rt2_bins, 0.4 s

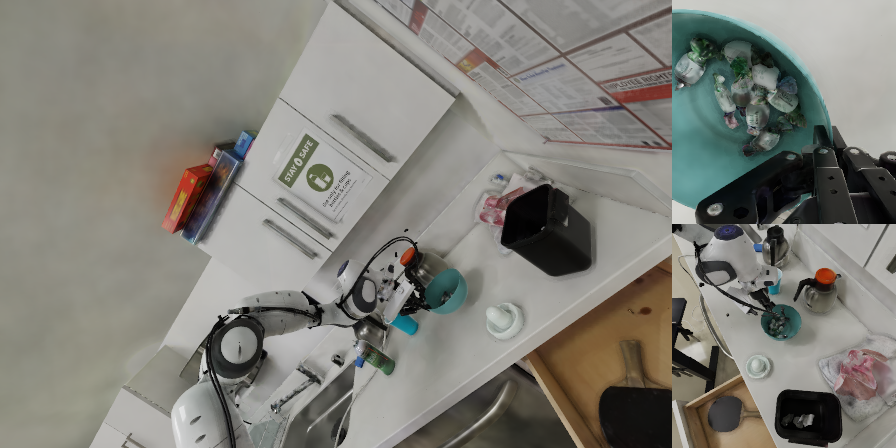R 683 62 102, 22 1 -97, -62 77 -13, 4. Camera 108 -664 597, 66 75 -7, 40 -43 -81

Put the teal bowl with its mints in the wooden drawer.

0 128 128 129 128 128 128 253
